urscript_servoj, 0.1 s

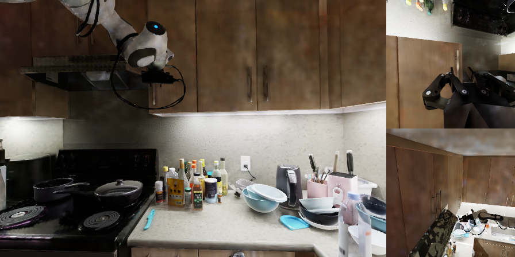R joints 21 8 -7 -88 55 156 -57, 763 232 724, 76 54 -35, -58 82 1, 47. Camera 11 -293 484, 92 38 0, 38 -92 -1
servoj([0.3738, 0.1374, -0.1158, -1.5346, 0.9540, 2.7190, -1.0030])
rq_move(118)

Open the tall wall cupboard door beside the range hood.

servoj([0.3745, 0.1431, -0.1142, -1.5288, 0.9514, 2.7183, -0.9989])
rq_move(117)
